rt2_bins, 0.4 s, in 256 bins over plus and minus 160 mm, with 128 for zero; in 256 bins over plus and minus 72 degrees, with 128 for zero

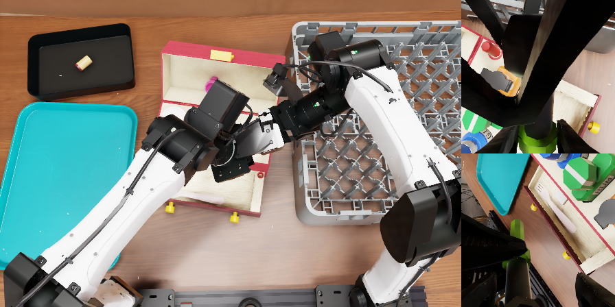R 300 -41 224, -22 71 -67, 37 -58 -73, 51. L 276 0 212, 21 -44 -88, -96 -26 -10, 24. Camera 32 36 907, 33 -1 -94, -2 -100 1

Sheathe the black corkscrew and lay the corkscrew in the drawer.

0 161 122 115 97 90 180 139 128 180 76 152 121 114 202
